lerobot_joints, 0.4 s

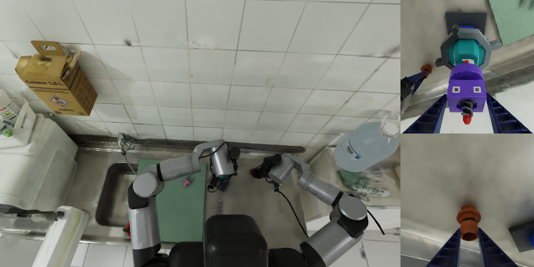R joints -74 -79 71 -106 -83 57 110, 440 -237 49, 24 13 -96, -49 87 0, 26. L joints -112 37 -71 -85 93 82 -137, 422 -61 206, 23 -13 -97, 52 85 1, 57. Camera 58 50 1170, 48 0 -88, -2 -100 -1
{"right_j1.pos": -73.8, "right_j2.pos": -78.7, "right_j3.pos": 70.7, "right_j4.pos": -106.0, "right_j5.pos": -83.2, "right_j6.pos": 57.0, "right_j7.pos": 109.6, "right_grip.pos": 25, "left_j1.pos": -112.2, "left_j2.pos": 36.7, "left_j3.pos": -70.9, "left_j4.pos": -85.3, "left_j5.pos": 93.2, "left_j6.pos": 81.9, "left_j7.pos": -137.1, "left_grip.pos": 55}

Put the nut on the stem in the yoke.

{"right_j1.pos": -75.6, "right_j2.pos": -79.7, "right_j3.pos": 69.7, "right_j4.pos": -105.9, "right_j5.pos": -86.6, "right_j6.pos": 59.3, "right_j7.pos": 107.8, "right_grip.pos": 0, "left_j1.pos": -113.7, "left_j2.pos": 37.4, "left_j3.pos": -69.9, "left_j4.pos": -85.0, "left_j5.pos": 94.7, "left_j6.pos": 83.5, "left_j7.pos": -136.8, "left_grip.pos": 56}
